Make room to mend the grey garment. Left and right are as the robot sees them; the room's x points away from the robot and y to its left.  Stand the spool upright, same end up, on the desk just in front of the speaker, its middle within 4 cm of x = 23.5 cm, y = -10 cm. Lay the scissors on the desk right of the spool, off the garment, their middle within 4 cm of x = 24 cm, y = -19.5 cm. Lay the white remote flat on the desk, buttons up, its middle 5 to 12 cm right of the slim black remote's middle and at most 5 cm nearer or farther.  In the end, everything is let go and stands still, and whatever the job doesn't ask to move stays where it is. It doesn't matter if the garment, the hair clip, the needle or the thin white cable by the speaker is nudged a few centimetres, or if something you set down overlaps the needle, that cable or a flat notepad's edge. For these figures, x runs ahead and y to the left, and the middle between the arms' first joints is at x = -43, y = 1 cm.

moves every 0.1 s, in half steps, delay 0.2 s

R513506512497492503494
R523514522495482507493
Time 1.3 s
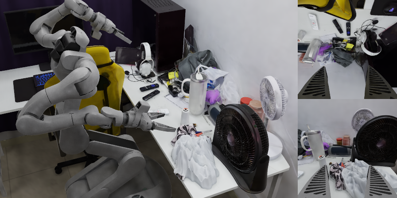C534 R531760581586536536538500408119e373718538 L471708719571563531460500592118e339683705

R551520545492466510479
R570524561487456512483
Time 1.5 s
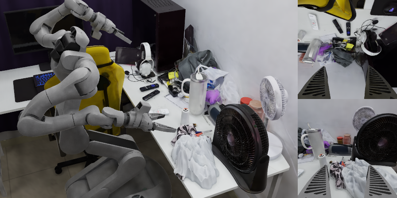C534 R532762582584539538542499409115e376722537 L471708719571563531460500592119e339683705

R591528574482448517470
R601528580479446520480
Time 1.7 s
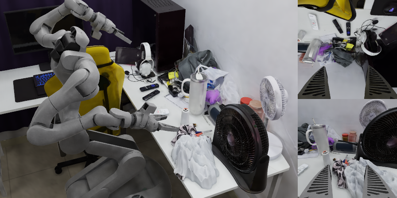C534 R536765586576545547553499415098e390736532 L471708719571563531460500592119e339683705

R601520565477460519473
R592512550478472517485
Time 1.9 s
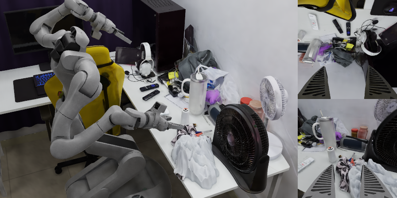C534 R543771594562553557568500427077e416749526 L471708719571563531460500592119e339683705

R567506536481484514488e690458469
R556502523485494511500e652430450
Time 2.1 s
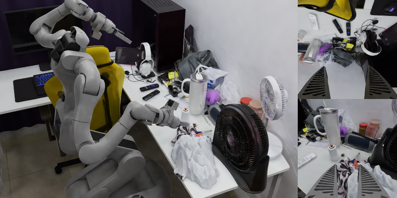C534 R551774601550562560577500436059e443753522 L471708719571563531460500592119e339683705

R549510511479500513500e642414454
R552514510476504516500e646404471
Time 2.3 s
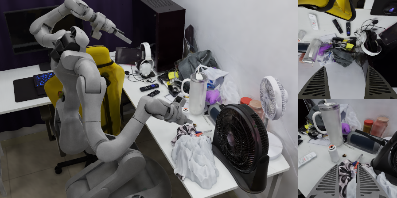C534 R556775605543567560580502440053e460750519 L471708719571563531460500592119e339683705

R560510507474510517500e652400497
R566504501472516517500e648404524
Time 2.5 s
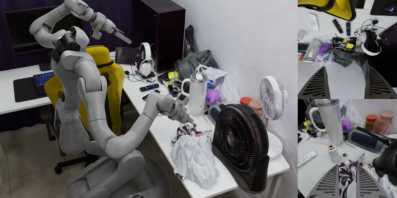C534 R557778608539572557581504441052e472743516 L471708719571563531460500592119e339683705

R571494501470524516500e639416552
R575484502471528514500e626420567
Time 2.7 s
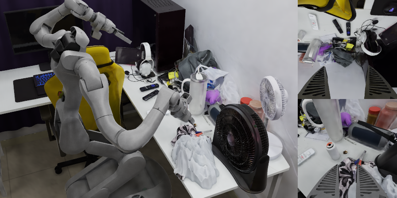C534 R558782610533579551580505440052e483736516 L471708719571563531460500592119e339683705

R567482506471530514500e611416562
R565476505474530511500e603386544
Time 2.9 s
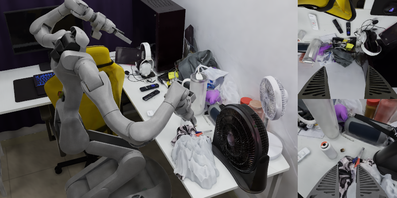C534 R561784611531586542576505435052e494730520 L471708719571563531460500592119e339683705

R566468507477530508500e592364533
R565466505480530507500e586352539
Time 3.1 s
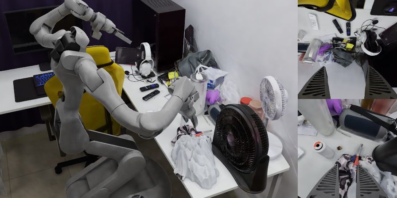C534 R563787612527592530570503429052e503723525 L471708719571563531460500592119e339683705

R569468511474534511500e586338576
R573468517471538514500e581340624
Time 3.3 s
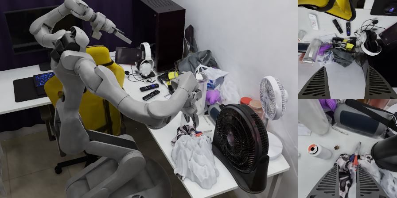C534 R565788612524595521565501424052e510713528 L471708719571563531460500592119e339683705

R578482521472536515500e563384649
R582496522479530515500e538438667
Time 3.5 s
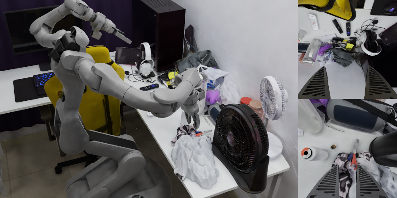C534 R566790612518598511558499419052e517703535 L471708719571563531460500592119e339683705

R556508521491516511500e515480623
R521524513500504511500e501502576
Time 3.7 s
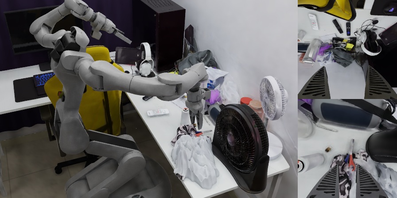C534 R572791613512599501548495413052e522694547 L471708719571563531460500592119e339683705

R504514506
R501504498
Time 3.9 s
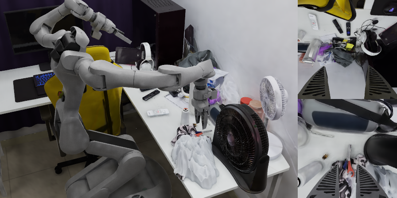C534 R576792615508600499544495411052e523693558 L471708719571563531460500592119e339683705

hold
hold
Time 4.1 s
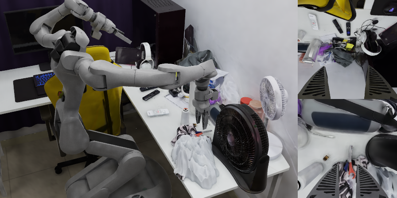C534 R577793615507600500544497410052e523693560 L471708719571563531460500592119e339683705

hold
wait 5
R503518499498506499500
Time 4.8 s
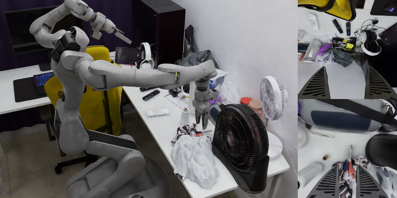C534 R577793615507600499544496411052e523693560 L471708719571563531460500592119e339683705

R503536497498514499500
R500552496500518500500
R499560493499520502500e497516501
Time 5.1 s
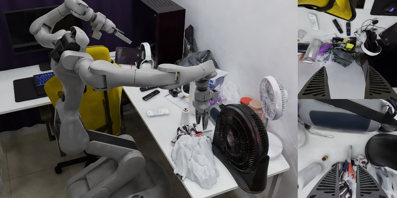C534 R577795615507600498543496410052e523694560 L471708719571563531460500592119e339683705

R499550493499514502500e498510506
R506528507
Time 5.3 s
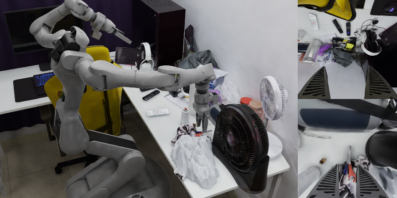C534 R577800614507600498537495407052e522696561 L471708719571563531460500592119e339683705

R503510508503502499460
R500506500500500500460
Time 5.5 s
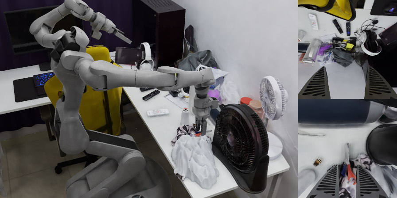C534 R577805613506600497534495406052e522697561 L471708719571563531460500592119e339683705

R500500500500500500466
R500498500500500500474
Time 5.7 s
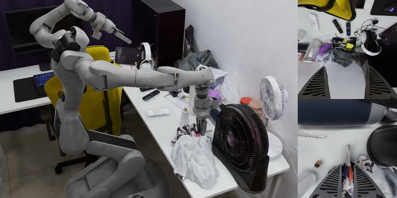C534 R577805614506600498533496406030e522697562 L471708719571563531460500592119e339683705

R502476501500500500474e505474493
R502456501500500500474e507464492
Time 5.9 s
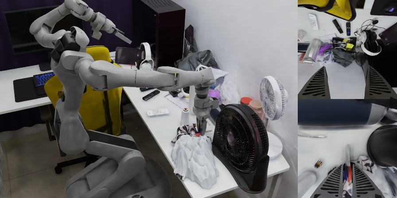C534 R577805614507600498533496406026e522697562 L471708719571563531460500592119e339683705

R509440510
R508444507
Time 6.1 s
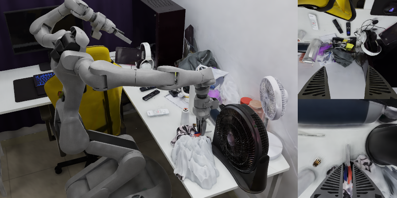C534 R577803613506600497533495406026e522695561 L471708719571563531460500592119e339683705

R505466504
R504486506
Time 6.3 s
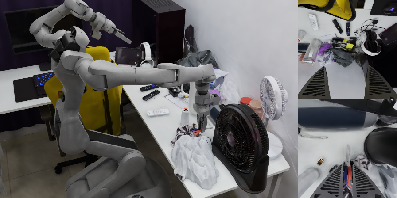C534 R578798613506600497534495406026e523692561 L471708719571563531460500592119e339683705

R500496504
R500496504
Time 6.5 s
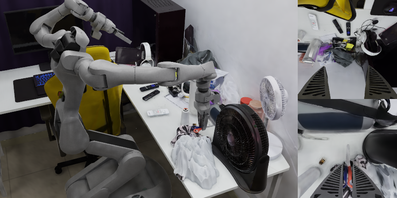C534 R578796613507600497534495406026e523690561 L471708719571563531460500592119e339683705

R498496504
R500496506
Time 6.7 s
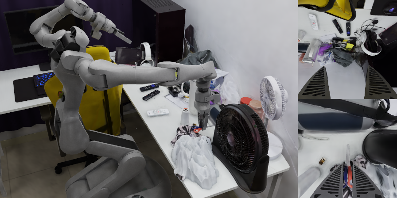C534 R578795613507600497534495406026e523690561 L471708719571563531460500592119e339683705

R500496504
R500498504
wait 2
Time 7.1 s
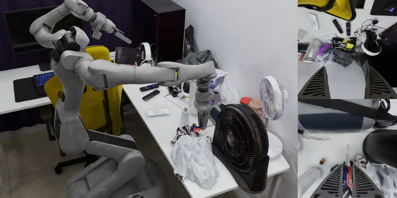C534 R578795614506600497534495406026e523690561 L471708719571563531460500592119e339683705

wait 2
R503500503500492500490
R505500504500484500490
R508504507498468499490
R510506508496456498490
